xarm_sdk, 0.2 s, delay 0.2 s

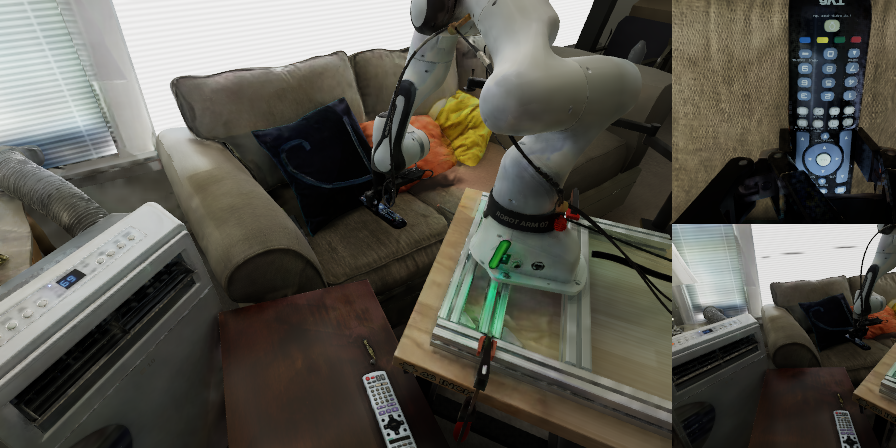R 388 -329 -32, -2 1 -100, 47 88 0, 49. Camera 39 697 765, 36 -69 -63, -89 -46 0
arm.set_servo_cartesian([387.7, -329.4, -31.9, -179.9, -1.0, 152.2])
arm.set_gripper_position(473)

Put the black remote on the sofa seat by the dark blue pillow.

arm.set_servo_cartesian([394.3, -340.5, -98.6, -179.9, -0.1, 153.0])
arm.set_gripper_position(85)
